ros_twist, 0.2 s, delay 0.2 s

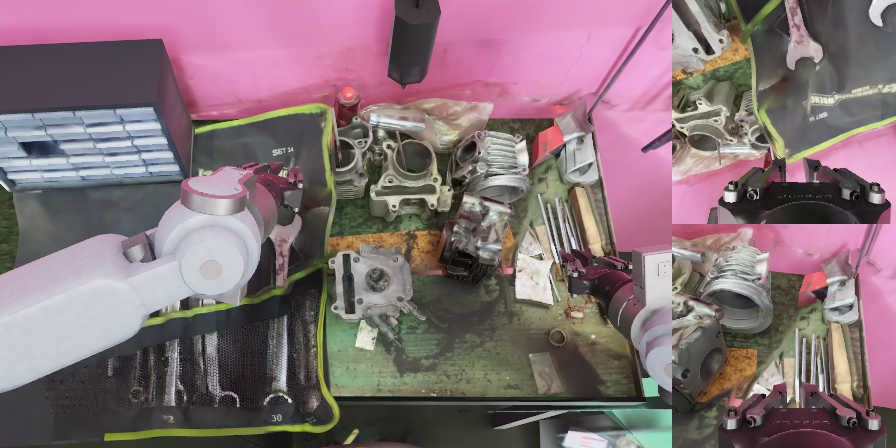R 394 -331 70, 65 2 -76, 6 -100 3, 16. L 506 82 203, 65 -23 -72, 34 94 0, 20. Camera 114 51 918, 39 -3 -92, -9 -100 0

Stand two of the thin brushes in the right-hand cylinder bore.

right_twist: {linear: {x: -0.003, y: -0.006, z: -0.055}, angular: {x: -0.01, y: 0.00, z: 0.00}}
right_gripper: {position: 0.017}
left_twist: {linear: {x: 0.000, y: 0.000, z: 0.000}, angular: {x: 0.00, y: 0.00, z: 0.00}}
left_gripper: {position: 0.020}
